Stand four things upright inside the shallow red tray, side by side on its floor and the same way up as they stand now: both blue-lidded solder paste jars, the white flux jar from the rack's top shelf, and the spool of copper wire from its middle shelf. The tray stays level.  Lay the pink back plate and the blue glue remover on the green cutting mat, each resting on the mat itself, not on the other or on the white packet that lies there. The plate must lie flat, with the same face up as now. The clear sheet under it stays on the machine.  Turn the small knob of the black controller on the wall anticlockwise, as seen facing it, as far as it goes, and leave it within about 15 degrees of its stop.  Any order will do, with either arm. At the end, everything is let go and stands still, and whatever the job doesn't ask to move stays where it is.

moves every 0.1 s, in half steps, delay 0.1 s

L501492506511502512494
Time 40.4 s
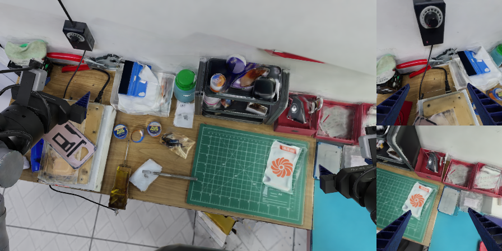C574 R591697284492582556599499514104e615657190 L434696332529557577593501464104e410684221

L505484513522504526494
L511482514525506529488
L511482514525506527490
L509482512525506527488
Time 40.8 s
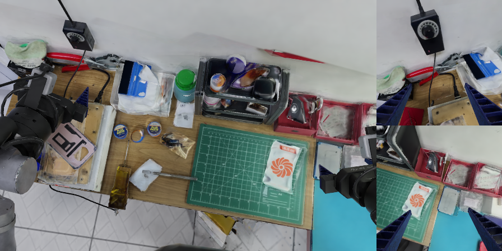C574 R591697284492582556599499514104e615657190 L435692336521548585590526464090e413685219

L509484512523506530491
L509484514523504530488
L511482514525504527490
L511482512525506527488
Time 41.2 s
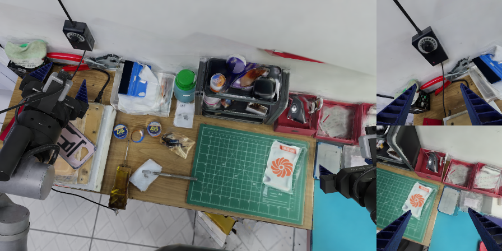C574 R591697284492582556599499514104e615657190 L436688339514535593580551468075e416687215

L509484512525506529491
L509486512523504530488
L509488512523504528491
L509486514525506527488
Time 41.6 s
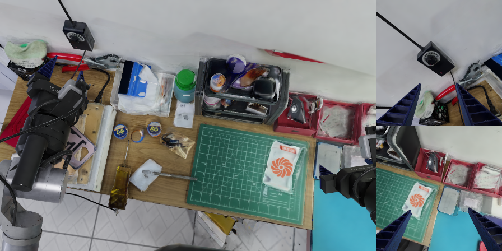C574 R591697284492582556599499514104e615657190 L438683342512520597566572478060e418688212

L508490515523506528491
L508490515521504528488
L506488517523504528492
L507492523517504519492
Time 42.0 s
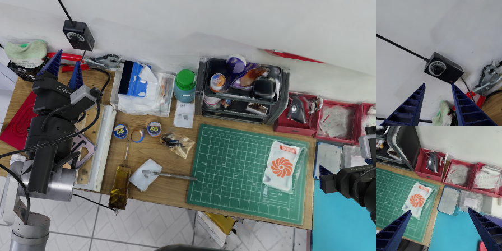C574 R591697284492582556599499514104e615657190 L439680345513504599548587490045e420689212

L506498525509502512495
L507494523508502508500
L505498513505500505500
L502502510
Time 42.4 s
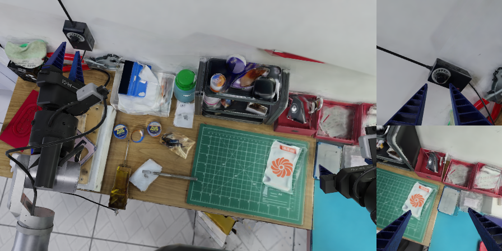C574 R591697284492582556599499514104e615657190 L440679349513500599542591494041e421689215

L503500512e491496512
L503498514e489496515
L503502514
L503504512
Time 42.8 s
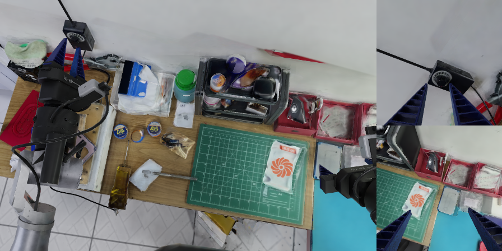C574 R591697284492582556599499514104e615657190 L440679351513499599542591495041e420689216

L503502512
L502500508
L501500504498502500494
L500502502498500500494
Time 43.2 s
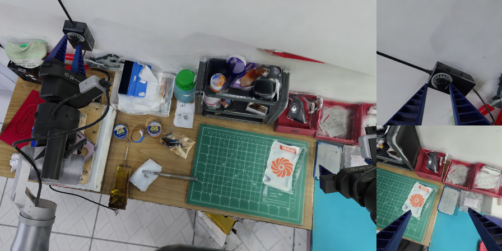C574 R591697284492582556599499514104e615657190 L440679353514500599542591494038e421689218

L502500501500500500488
L502500500500500500488
L500500500500500500488
L500498500500500500488
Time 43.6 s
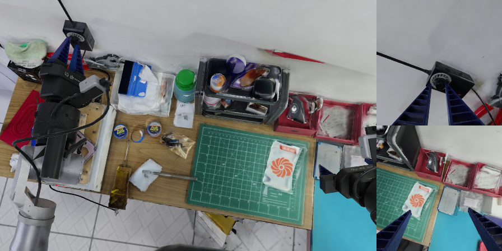C574 R591697284492582556599499514104e615657190 L441680353514501599542591494024e420689219

L500496500502500500488
L498494500502500500489
L498494500502500500494
L498494500502500500494
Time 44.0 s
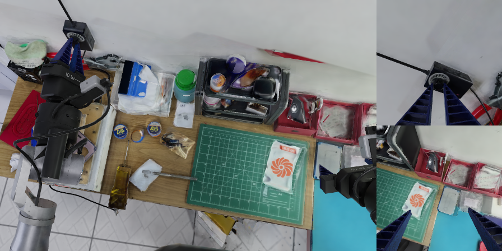C574 R591697284492582556599499514104e615657190 L441680353514501599542590493020e420689219

L498494500502500500494
L498494500502500500504
L498496500
L498496500
L498496500
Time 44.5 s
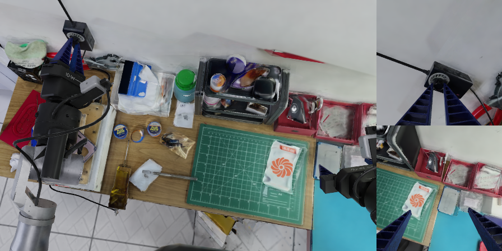C574 R591697284492582556599499514104e615657190 L441680353514501599542590494020e421689218

L498496500
L498496500
L498496500
L498496500
L498496500
L498496500
L498496500
L498496500
L498496500494500458500
L498496500489500416500
L498496500486498405500
L498496500486498405500
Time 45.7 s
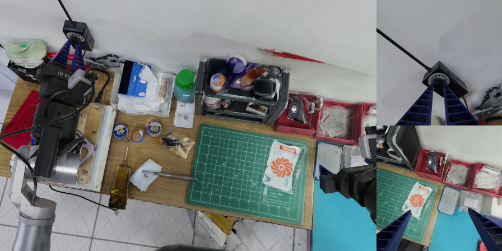C574 R591697284492582556599499514104e615657190 L441680353514501599580559488020e423690218

L498496500488500402500
L498498500488500402500
L496504501486500403504
L498508500484500403500
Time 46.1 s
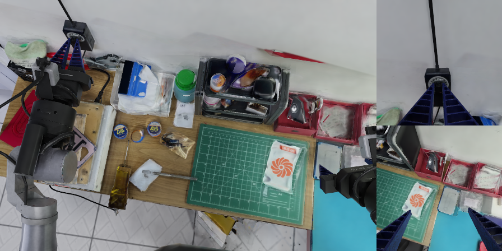C574 R591697284492582556599499514104e615657190 L440678353514499599598488486016e429692219

L502510500484500403500
L504508499484500403500e513502501
L506508501484502403500e506500501
L510506500486504405500
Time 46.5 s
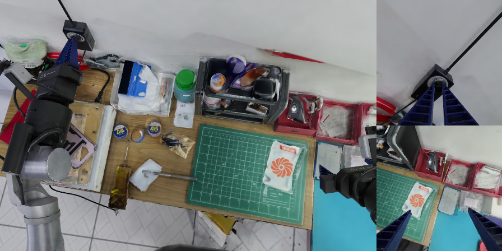C574 R591697284492582556599499514104e615657190 L439678353513500599571430491016e434693219

L512506499485502401500
L516506500485504401504
L521506501491504443500e506500501
L523508501496506484504e487498497
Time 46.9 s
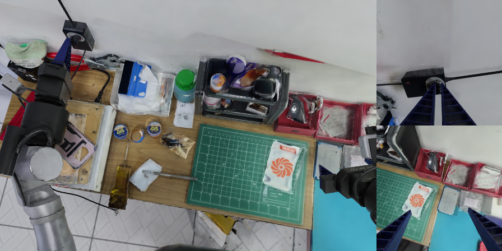C574 R591697284492582556599499514104e615657190 L437677353511499599508400498010e440694220

L524514498498506500504
L520516499496506499504
L520516499496506499504
L520514499495506497504
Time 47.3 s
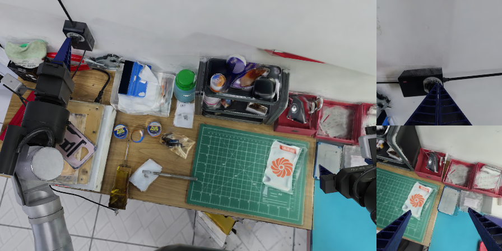C574 R591697284492582556599499514104e615657190 L437678353512499599509400497002e439694220

L520512499498504499504
L520510499
L518510500
L518510500496506499500
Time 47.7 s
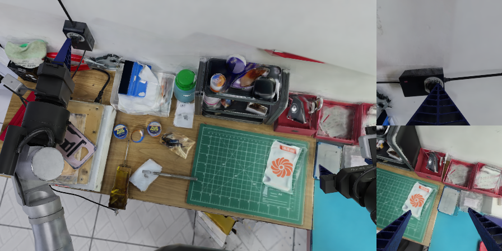C574 R591697284492582556599499514104e615657190 L437678353511498599509400497000e439694220

L520510499496506499500
L520510499
L520510499
L520510499
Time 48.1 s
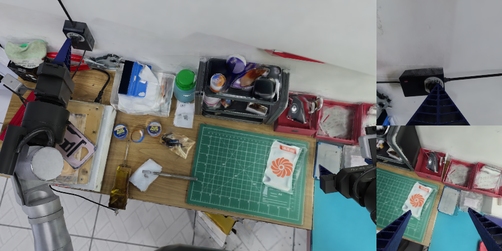C574 R591697284492582556599499514104e615657190 L437678353512499599509400498000e439694220

L520510499
L520510499
L520510499498504499536
L520510499498504499536
L520510499496506499525
L514508499498504500507
L494498501
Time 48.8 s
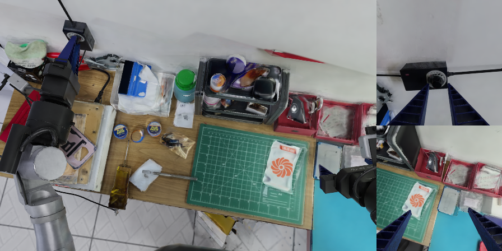C574 R591697284492582556599499514104e615657190 L441679353514500599508400499036e439694220

L494502499
L496502499
L491504471497500503515
L486504442493500506515
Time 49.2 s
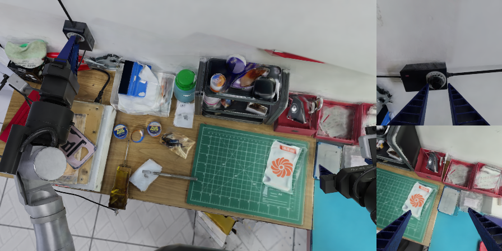C574 R591697284492582556599499514104e615657190 L440679352514500599509400499039e439694219

L486504450493498506508
L488508464486498511506e472496469
L486514466477500518505e461494480
L488516466475502524507
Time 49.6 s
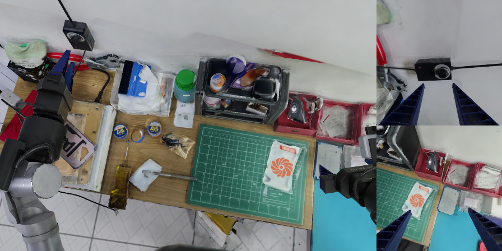C574 R591697284492582556599499514104e615657190 L437683342513514598517402512054e436693212

L486514468475500524505
L483512471475500524507e450490505
L485510471474500522505e432484510
L488518468473502525506
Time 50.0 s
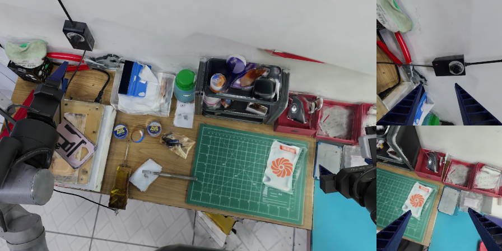C574 R591697284492582556599499514104e615657190 L434686336509533594531409528061e429692212

L489518470472502523500
L487514472472500523506
L489512472475502524505e453480536
L489514472474502522507e455478537
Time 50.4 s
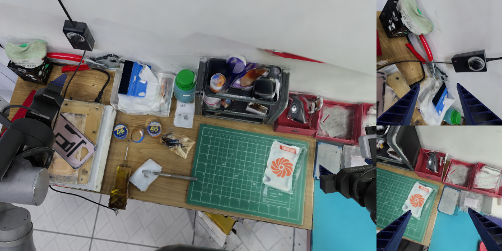C574 R591697284492582556599499514104e615657190 L431691329501555583547426548069e419688219

L487516470472502523505
L489514472472502523506
L488514474475500524500
L488516474474500522506
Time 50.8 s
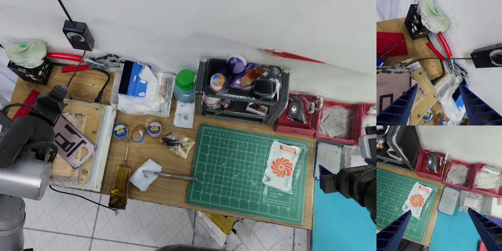C574 R591697284492582556599499514104e615657190 L427695322490571570558447562077e412683227

L489518472472502523505e466466547
L487518470472502523507e444446550
L487520470470502523505
L485518473472500523506
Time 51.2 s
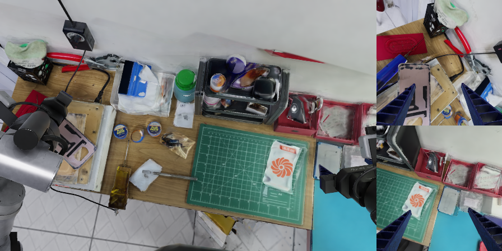C574 R591697284492582556599499514104e615657190 L425699317480580557564467569084e404676236

L482516477478502521500e440398551
L488514482483502516500
L496506491490502509500
L496504491491500506505e490462521
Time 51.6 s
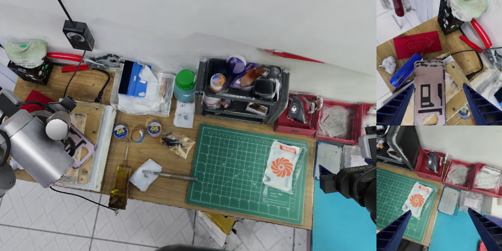C574 R591697284492582556599499514104e615657190 L423702312470585544567486573088e392657246

L494506491492500508505e488460521
L494506493492502508500
L498508490491502506500
L495506489490500509500e497466523
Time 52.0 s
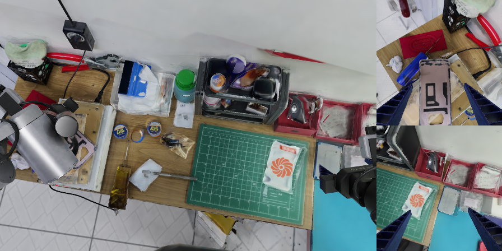C574 R591697284492582556599499514104e615657190 L422703310466585540568493573093e392652249

L494506491490500509500e498460525
L496502499495502505500
hold
hold
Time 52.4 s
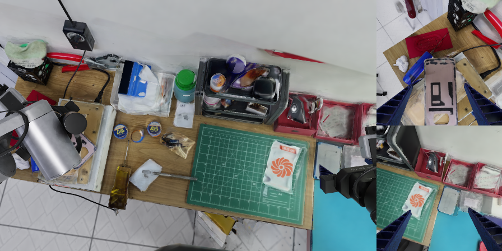C574 R591697284492582556599499514104e615657190 L421704309462586535568500573093e391647252

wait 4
L510490516514506499494
L518480533528514498494
L520478534532518497490e474466477
L520476534532518497493e474462475
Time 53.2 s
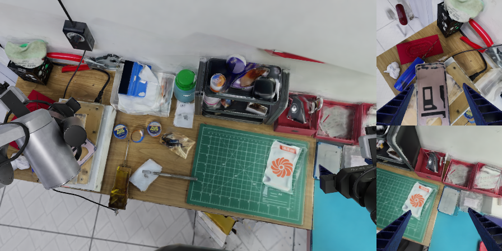C574 R591697284492582556599499514104e615657190 L423700315467579552573487567085e389645249

L518476533532520497491
L520480532532520497494
L520478532532518497490
L521480530532518497493
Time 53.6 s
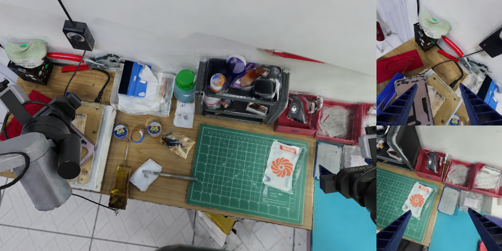C574 R591697284492582556599499514104e615657190 L428695324478563574581470550074e384640244

L519480530532516497490
L519482530530516497493
L520480532530518497490
L518482533530518497493
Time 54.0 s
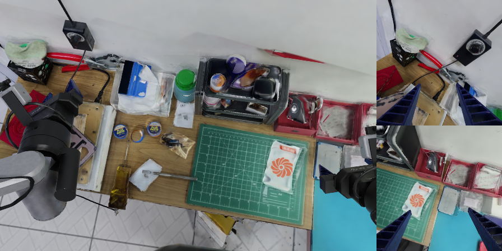C574 R591697284492582556599499514104e615657190 L432689331490543590586458530062e383642238

L515484531530516497490
L514484534532516495493e503538467
L513486530528514496491e505542470
L506488525522510499494
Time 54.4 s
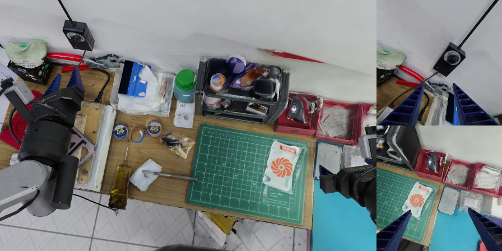C574 R591697284492582556599499514104e615657190 L436684338503521598587451508050e383647233

L507486523520510497500
L501494512512504497500
L498496511508502500494
L505490511510506500494
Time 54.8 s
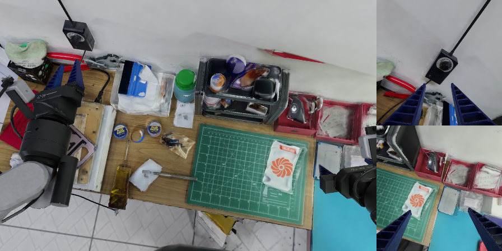C574 R591697284492582556599499514104e615657190 L438682342508511599587450498045e384652230

L503492512510506500500
L500494510508504498500
L502494510508502498500
L502492510510502500500
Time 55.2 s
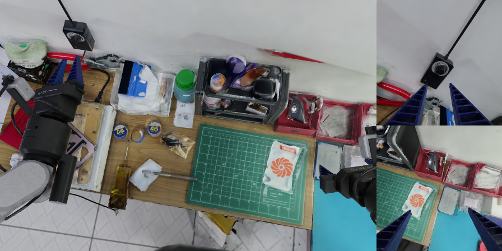C574 R591697284492582556599499514104e615657190 L439681344512504599586450492042e385654230

L505492511510504498500
L499496506
L497498503
hold
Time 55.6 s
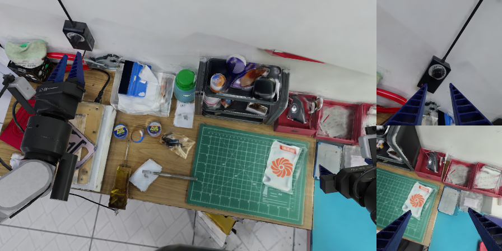C574 R591697284492582556599499514104e615657190 L440680345514500599586450488042e386656229

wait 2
L501498512
L501498522
L502498524
L503502520
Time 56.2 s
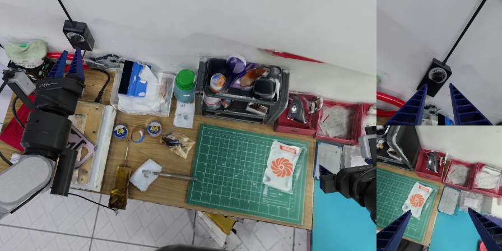C574 R591697284492582556599499514104e615657190 L439679348514500599586450488042e386657231

L503502512
L502502510
L503502512
L503500512
